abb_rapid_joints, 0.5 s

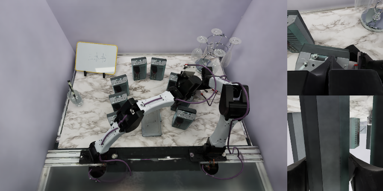R joints -4 113 70 -30 -50 113, 413 -176 95, 24 75 -61, -95 31 1, 59. L joints -61 135 119 -7 -51 -19, 410 -178 186, 96 -13 -24, -14 -99 -2, 0. Camera -146 61 940, 50 -1 -87, -2 -100 1
T_ROB_R: MoveAbsJ [-3.8,112.7,70.1,-29.6,-49.8,113.2], vmax, fine, tool0;
T_ROB_R: g_MoveTo 59.1;
T_ROB_L: MoveAbsJ [-61.2,135.5,119.0,-7.5,-51.2,-18.6], vmax, fine, tool0;
T_ROB_L: g_MoveTo 0.0;

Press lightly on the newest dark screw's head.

T_ROB_R: g_MoveTo 48.3;
T_ROB_L: MoveAbsJ [-60.9,135.2,117.4,-6.0,-50.6,-18.5], vmax, fine, tool0;
